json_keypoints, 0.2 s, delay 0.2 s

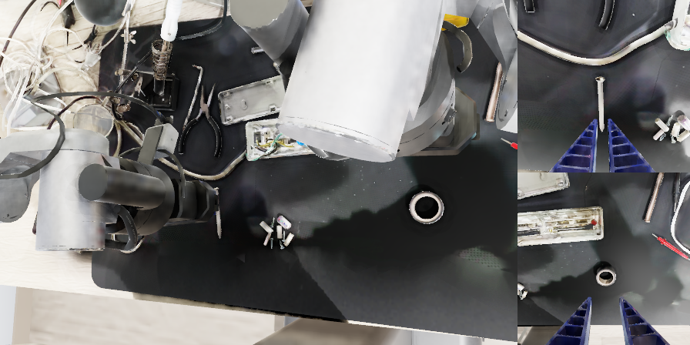R 262 -168 165, 0 0 -100, 1 -100 0, 31. L 191 149 43, 0 -1 -100, 13 -99 1, 13. Camera 179 -209 696, 10 38 -92, 3 -92 -38
{"right": {"points": [261.5, -168.3, 285.1, 261.7, -142.8, 165.1, 262.2, -193.6, 165.0]}, "left": {"points": [191.4, 149.8, 162.9, 193.5, 132.1, 43.1, 189.3, 165.2, 42.7]}}

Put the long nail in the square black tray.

{"right": {"points": [261.3, -168.5, 285.0, 261.6, -143.4, 165.0, 262.2, -193.3, 165.0]}, "left": {"points": [192.8, 150.3, 156.7, 195.2, 130.0, 36.9, 190.4, 168.4, 36.5]}}
